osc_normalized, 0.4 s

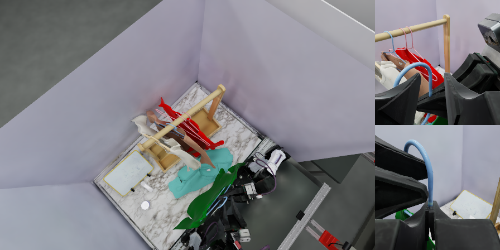R 114 20 572, 56 76 32, 82 -57 -7, 4. L 96 11 626, 70 -66 28, -67 -74 -6, 35. Camera 286 58 1478, 19 -20 -96, -73 -68 0

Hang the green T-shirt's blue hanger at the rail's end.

[0.016, -0.139, 0.065, 0.000, 0.000, 0.000, 1.00, -0.219, 0.210, 0.036, 0.012, 0.016, -0.014, 0.21]
